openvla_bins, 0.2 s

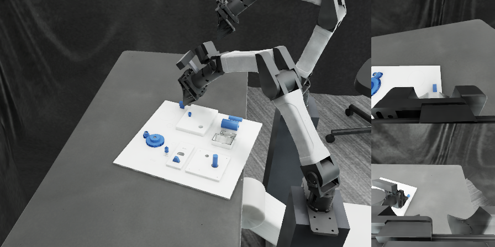R 130 -341 1440, -74 50 44, 10 -57 81, 74. L 7 -82 1404, -68 38 63, 38 -55 74, 29. Camera 829, 0 -80 -61

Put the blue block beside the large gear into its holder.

128 128 128 128 128 128 255 128 128 128 129 127 129 102
